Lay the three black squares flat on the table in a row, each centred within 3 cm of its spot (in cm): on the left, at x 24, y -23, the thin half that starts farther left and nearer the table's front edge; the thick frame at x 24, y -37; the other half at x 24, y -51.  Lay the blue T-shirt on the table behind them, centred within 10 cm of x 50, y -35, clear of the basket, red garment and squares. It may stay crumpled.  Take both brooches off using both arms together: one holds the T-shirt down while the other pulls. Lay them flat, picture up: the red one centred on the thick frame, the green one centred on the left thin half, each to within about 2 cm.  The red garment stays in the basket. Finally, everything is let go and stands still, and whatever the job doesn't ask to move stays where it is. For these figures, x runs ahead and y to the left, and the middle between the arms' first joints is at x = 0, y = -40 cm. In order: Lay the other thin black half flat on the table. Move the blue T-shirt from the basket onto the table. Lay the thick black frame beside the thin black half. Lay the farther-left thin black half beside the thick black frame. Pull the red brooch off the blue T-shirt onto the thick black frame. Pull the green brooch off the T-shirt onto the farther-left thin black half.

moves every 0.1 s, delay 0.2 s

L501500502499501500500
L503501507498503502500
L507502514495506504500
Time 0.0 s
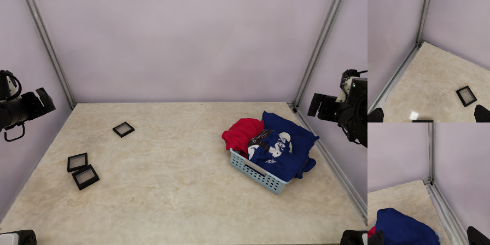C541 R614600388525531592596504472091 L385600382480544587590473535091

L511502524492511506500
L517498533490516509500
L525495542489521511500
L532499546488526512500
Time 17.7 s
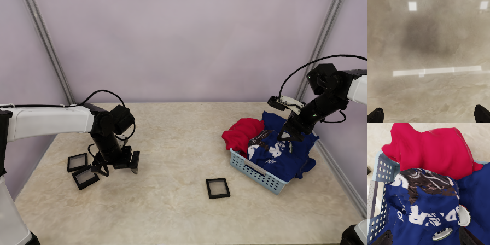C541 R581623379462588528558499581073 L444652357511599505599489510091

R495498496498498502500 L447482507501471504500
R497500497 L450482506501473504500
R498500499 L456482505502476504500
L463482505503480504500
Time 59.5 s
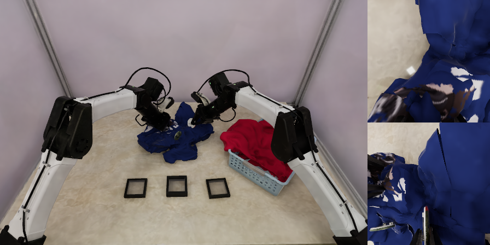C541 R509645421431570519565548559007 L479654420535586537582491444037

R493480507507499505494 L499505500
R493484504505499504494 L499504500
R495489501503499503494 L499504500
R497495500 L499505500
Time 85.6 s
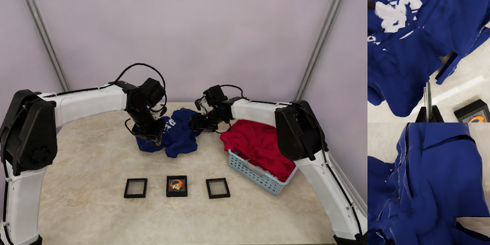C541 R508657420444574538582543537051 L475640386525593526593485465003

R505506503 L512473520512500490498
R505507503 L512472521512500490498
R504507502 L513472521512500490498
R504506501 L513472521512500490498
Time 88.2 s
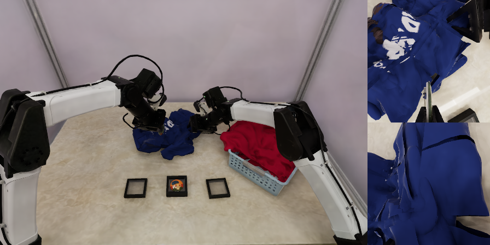C541 R509658419443574537582544537075 L478633392532587537591482463003

L499503499
L499503499
hold
R501488499 L495503489498495494498
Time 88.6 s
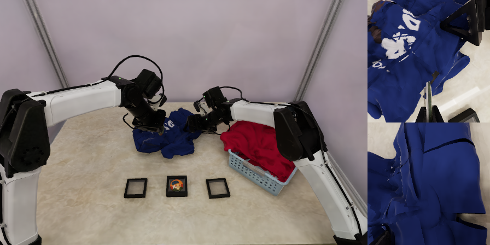C541 R509658419443574537582544537076 L478633391532588536591482463003

R502475498 L490505480496489489498
R503464497 L485507470495484484498
R504451498 L486494469496482479498
R506436498 L489483474500480475498
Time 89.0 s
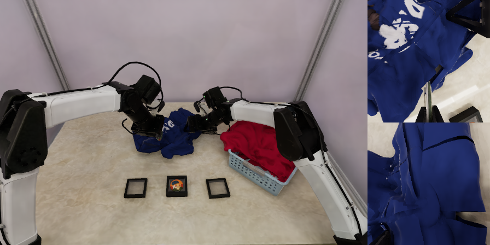C541 R509659418444575535582544536076 L474641385530590532593478471003

R509426496503500502500 L491482478501479473498
R514421491504499502500 L491489478500479474498
R518420488504499502500 L491494478498480475498
R515435489504499502500 L496493487500485479498
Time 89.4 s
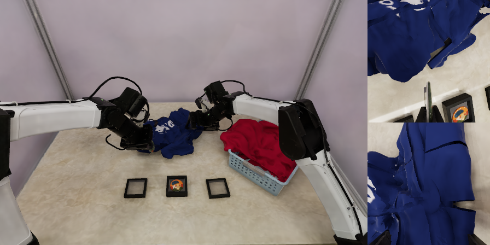C541 R512649418445576534583544535076 L469641374539584536592461490003

R520446484503498501500 L497492489500486481498
R525457478 L497492489501486481498
R527464474 L495495487500486482498
R519467480501497501500 L492498481499485480498
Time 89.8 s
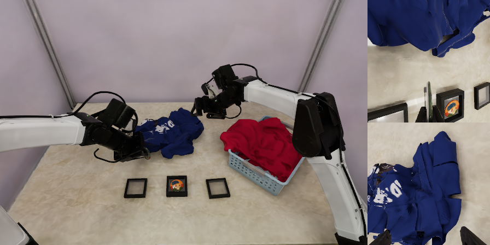C541 R517635416445575537583543535076 L467642369545579540586449505003

R508468488503497502500 L492499480499483478498
R500476491503496503500 L490503477498482477498
R497483491502496502500 L491503477498481476498
R497484491501496502500 L493501480499481476498
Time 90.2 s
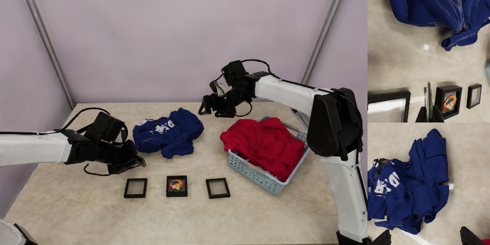C541 R523631413446575538584543534076 L462646360549575545576438521003

R496481493502496502500 L495500483500483477498
R497481494502497502500 L498498487500485480498
R498482495502498502500 L501495494502490485498
R499487498 L501495496502491488498
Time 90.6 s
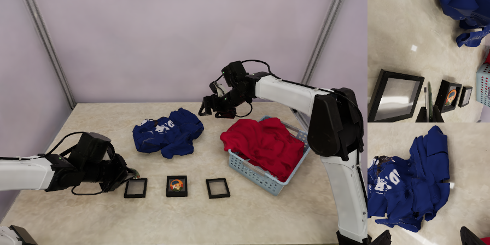C541 R523630412445576536583543535076 L459650353553568550559428536003

R499494499 L500496496503493489498
L498499493502493490498
R500505501 L497499493502494491498
R500504502 L498498493502494491498
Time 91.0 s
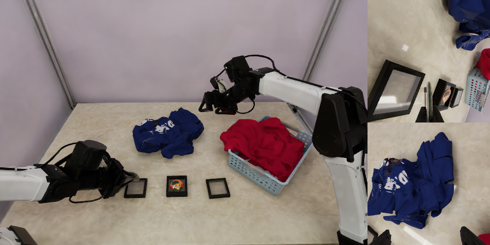C541 R523626411444574537582544537076 L459651351554564554550424541003

R499504502 L498498494503494492498
R499504502 L498499493503494492498
R499504502 L498498496503496494498
R500504502 L499496498503497495498
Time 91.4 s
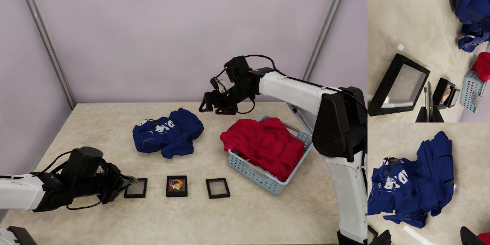C541 R523626411444574537582544537076 L458653349555562556543422545003

R500505502 L500494500504498496498
R500505501 L500495500504499497498
R500506501 L500495499503499497498
R500506501 L500496498503500497498
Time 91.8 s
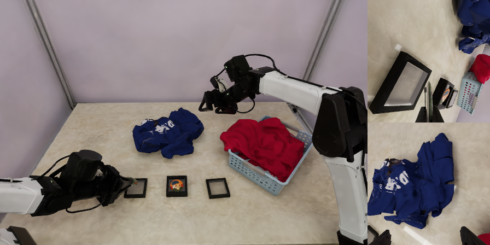C541 R523625411443573537582544537076 L458652349555561558540421545003

R500506501 L500497498503500498498
R500506501 L500498499
R500504500
hold
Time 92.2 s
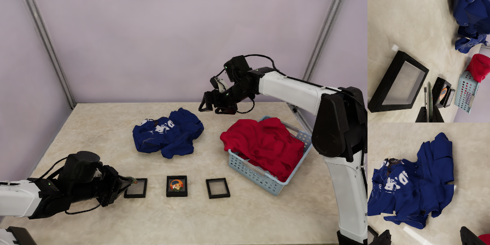C541 R523626411444574537582544537076 L458652349556558559539419543003

hold
hold
hold
hold
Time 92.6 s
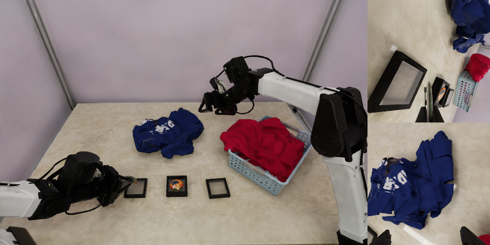C541 R523627412444574537582544537076 L458651349556558560538418543003

L500506500
L501510501
L502513501
L502514502
L503512502
L504509503
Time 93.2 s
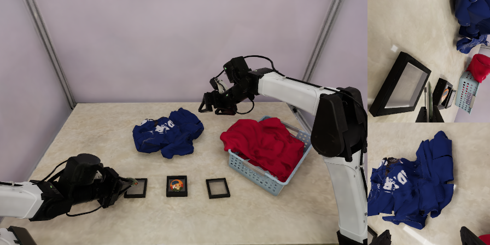C541 R523627412444574537582544537076 L458655349555558559539419544003

L504509503
L503508502
L502505502
L502503502
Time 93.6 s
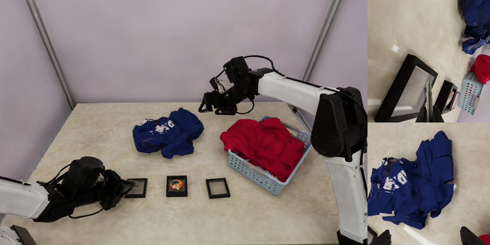C541 R523627412444574537582544537076 L459657349556558559539419543003

L502501501
L501503501
L501504500
L500504500
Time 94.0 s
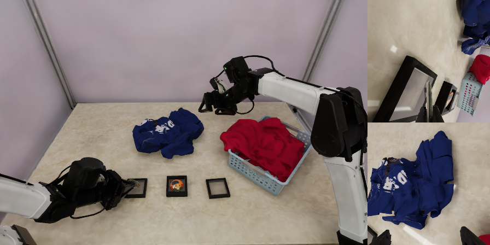C541 R523627412444574537582544537076 L459657350556557560538418542003

L500503500
hold
hold
hold
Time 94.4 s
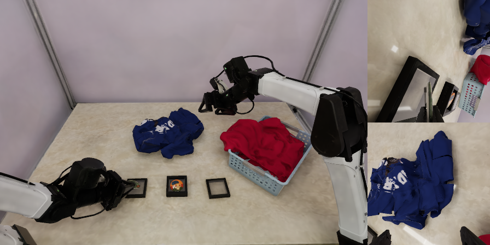C541 R523627412444574537582544537076 L459658350556558560539418543003

L500500500499500500520
L500500500499500500520
L500500500499500500517
hold
hold
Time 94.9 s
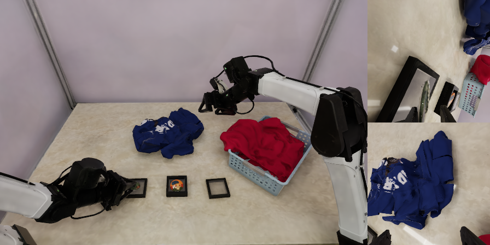C541 R523627412444574537582544537076 L459658350556558560539418543022

hold
hold
L491487491
L481474481
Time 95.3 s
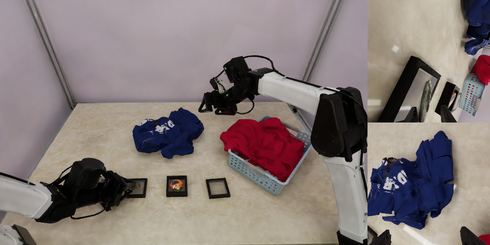C541 R523627411444574537582544537076 L459659349555559559539419544022

L480455480
L481452480
L483462483493500505500
L486463486492500507500
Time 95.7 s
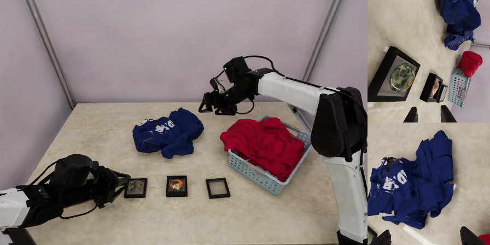C541 R523627411444574537582544537076 L456642346559549564533413536022

L489480489492501507500
L491497490493501506500
L493507493494501505500
L496507495496501503500
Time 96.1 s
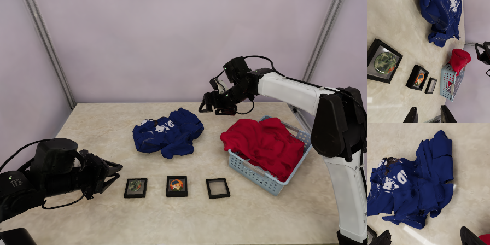C541 R523627411444574537582544537076 L454632344557554562536416540022

L498501499
L500497501
L500496501
L501495501
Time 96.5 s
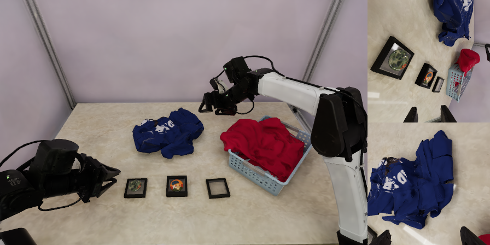C541 R523627411444574537582544537076 L452635342555559559538419545022

L501496501
L501496501
L501497501
L501498501
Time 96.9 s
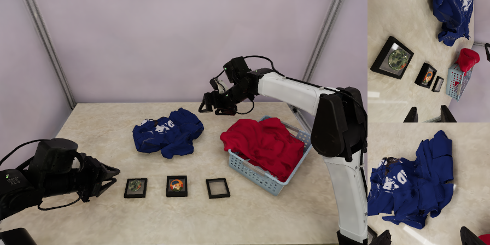C541 R523627411444574537582544537076 L452634342556559559539419544022

hold
hold
hold
hold
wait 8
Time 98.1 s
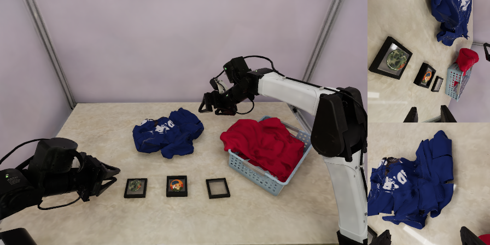C541 R523627411444574537582544537076 L453633342556558559539419543022

hold
hold
hold
hold
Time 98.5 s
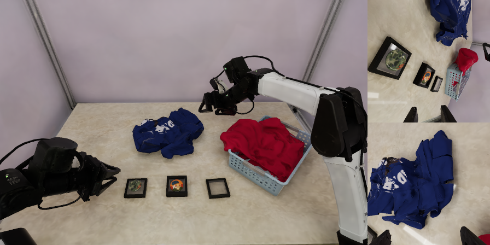C541 R523627411444574537582544537076 L453633342556558559538418543022

done
